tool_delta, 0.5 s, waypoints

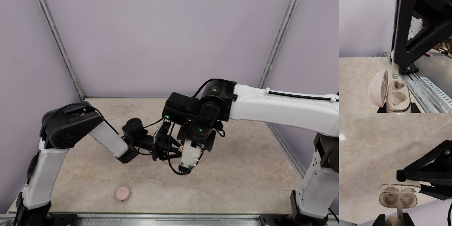R 70 435 364, -5 92 38, -93 -18 31, 18. L 36 492 375, 92 -6 -38, -38 -17 -91, 23. Camera 642, -1 64 77, 100 1 0

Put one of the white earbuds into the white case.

R501515503494499503497 L500500500500500500494
